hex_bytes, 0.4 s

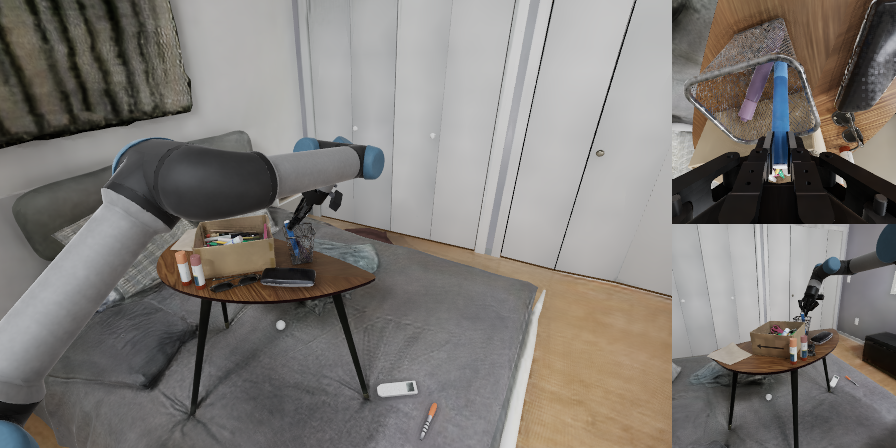R -142 434 970, -57 82 7, -8 3 -100, 11. Camera 572, -1 41 91, 100 2 0

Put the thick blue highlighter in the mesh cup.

823802826800800800FFB
